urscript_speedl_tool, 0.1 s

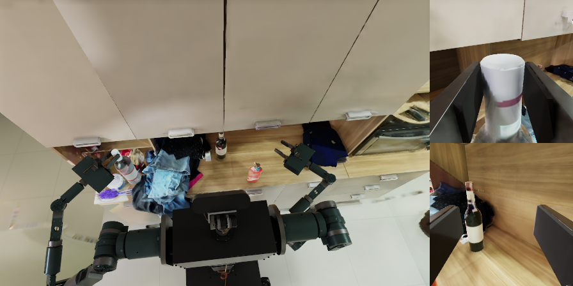R 320 1090 606, -77 1 64, 64 -1 77, 56. L -462 912 475, 60 3 80, 80 0 -60, 28. Camera 1393, -2 86 50, 100 2 0

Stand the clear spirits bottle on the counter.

speedl(in_tool([0.000, 0.000, 0.000, 0.00, 0.00, 0.00]), a=5) # right
rq_move(75) # right
speedl(in_tool([0.001, 0.120, 0.136, -0.41, 0.17, -0.09]), a=5) # left
rq_move(255) # left
